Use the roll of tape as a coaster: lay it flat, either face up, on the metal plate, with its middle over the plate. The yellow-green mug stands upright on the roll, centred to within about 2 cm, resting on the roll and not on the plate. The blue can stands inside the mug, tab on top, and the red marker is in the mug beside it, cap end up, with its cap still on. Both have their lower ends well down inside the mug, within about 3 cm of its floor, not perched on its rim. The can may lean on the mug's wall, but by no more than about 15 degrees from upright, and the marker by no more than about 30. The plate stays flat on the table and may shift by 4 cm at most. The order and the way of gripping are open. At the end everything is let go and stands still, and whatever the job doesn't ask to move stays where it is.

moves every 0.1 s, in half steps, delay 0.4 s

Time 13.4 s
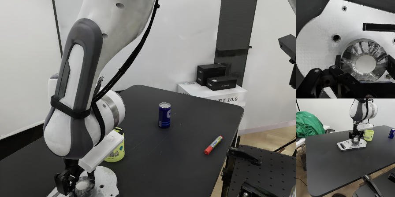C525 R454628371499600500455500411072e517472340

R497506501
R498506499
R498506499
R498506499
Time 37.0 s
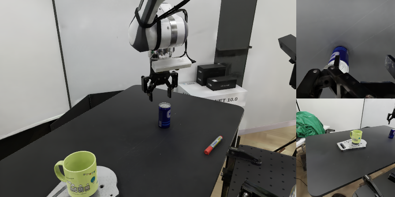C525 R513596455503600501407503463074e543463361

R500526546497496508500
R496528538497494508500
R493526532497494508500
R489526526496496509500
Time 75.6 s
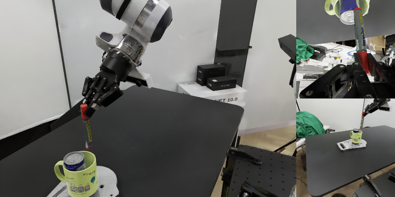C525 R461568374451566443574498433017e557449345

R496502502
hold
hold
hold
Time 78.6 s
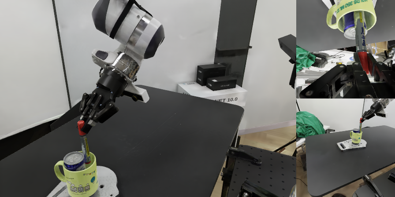C525 R457580374452567443573495432017e553454353

R506520502
R506520502
R503520502
R503520502
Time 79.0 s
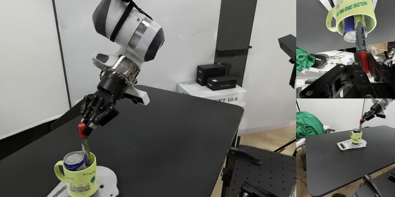C525 R458582374452567443573495432017e552455354

R503520502
R502518501501498506490
R501518503501498506490
R501520503502498504490
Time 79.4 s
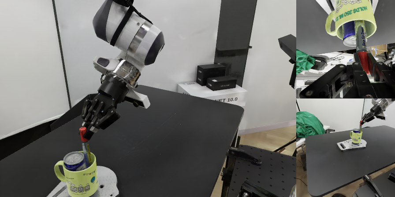C525 R458585374452567443573495432017e552456356

R502520504502496504490
R502520504502496504490
R502520504502496504490
R502520504504496505490
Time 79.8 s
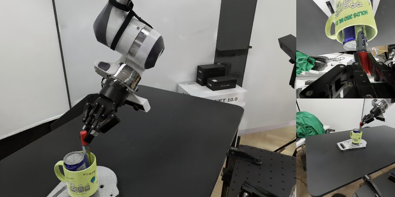C525 R458587374451566443573495431017e551457357

R503520502504496505490
R503520502
R503520502
R502520504
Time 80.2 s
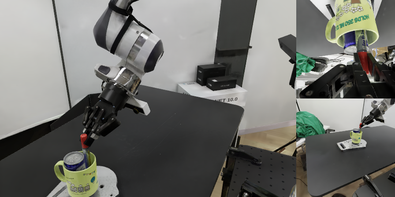C525 R458590374451566443573495432017e550458359

R502520504
R502520504
R502520504
R503520502
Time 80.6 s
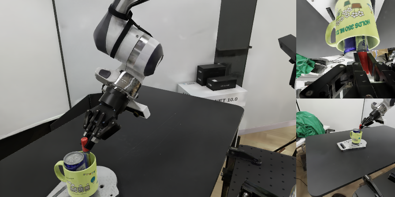C525 R458593374451566443573495432017e550460361

R505520503
R505514503
R504510505
R504504505
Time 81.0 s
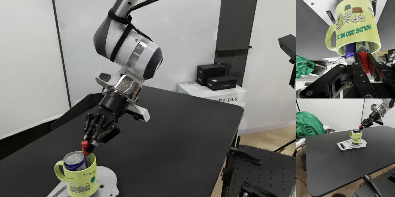C525 R458595374451566443573495432017e549461362

R504504505
R505504503
R505504503
R506504502
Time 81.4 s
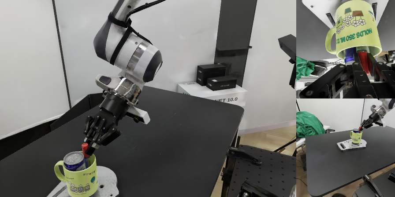C525 R458597374451566443573495432017e548462363

R506504502
R506504502
R506504502500498500530
R506504502500498500529
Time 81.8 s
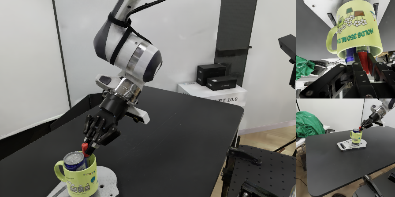C525 R458597374451566443573496432017e548462363

R507504500500498500529
R504500498500500500520
R501498498500500500510
R499496497
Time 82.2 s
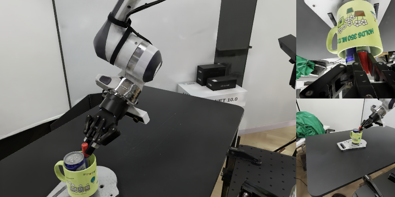C525 R458597375451566443573497432022e548462363

R499496497
R499496497
R501496498
R501496498
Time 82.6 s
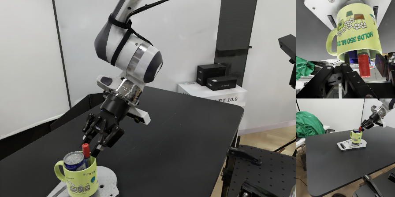C525 R458598375451566444574497432046e548462363

R501496498
R501496498
R501496498
R507486505
R510476510
R521458519
R531442529
R539432534
R547428535
R541450521
R533472508497498493500
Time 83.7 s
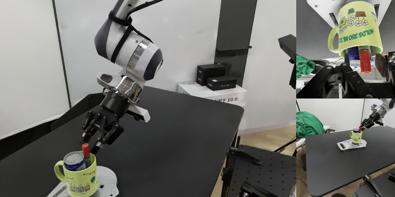C525 R458595376450566444574498432046e549461362

R527490497497498493500
R523502491496498492500
R521504490496498492500
R520504492497498493500
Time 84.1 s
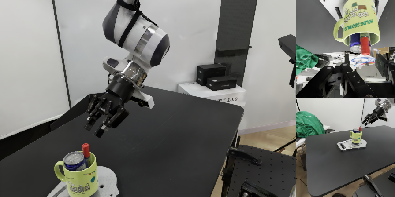C525 R461586382448565445573500432046e552457359

R517502497497498493500
R510498500
R504496501
R500496500
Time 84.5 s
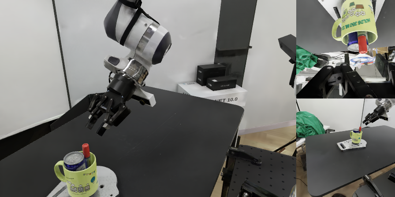C525 R463585382449566444574499432046e553457358

R497496501
R497498498
hold
hold
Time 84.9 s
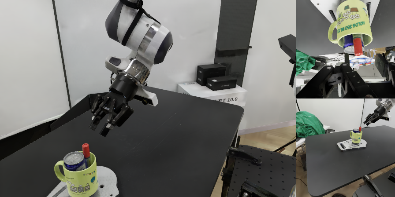C525 R465585381451566443574496433046e553456358

hold
hold
hold
hold
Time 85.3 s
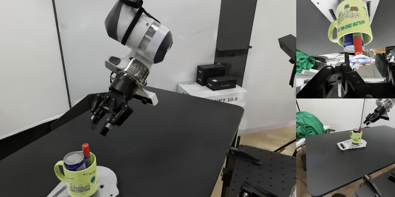C525 R464585381452566443574496433046e553456358

hold
hold
hold
hold
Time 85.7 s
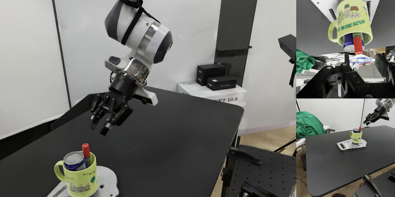C525 R464585381452566443574496433046e553456358

hold
hold
hold
hold
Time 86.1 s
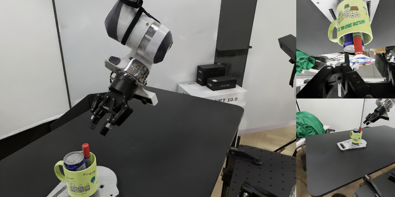C525 R464585381452566443574496433046e553456358

hold
